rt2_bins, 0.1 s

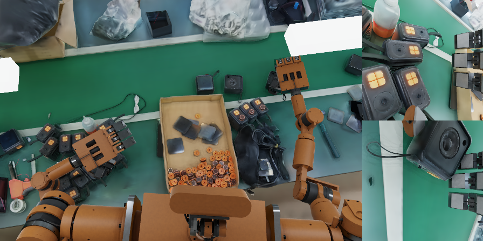R 736 -388 51, -6 -14 -99, -72 69 -5, 65, tips -129 -42 141, -181 -131 127, -144 -150 129, -117 -174 118. L 310 343 128, 19 15 -97, 97 -16 16, 78, tips -134 52 134, -172 141 127, -145 168 126, -120 193 114. Camera -46 55 1355, 39 2 -92, 6 -100 1

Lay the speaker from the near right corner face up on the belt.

0 128 129 125 128 128 128 112 128 128 128 128 128 128 128 128 128 128 128 128 128 128 128 128 128 128 91 128 128 128 128 128 128 128 128 128 128 128 128
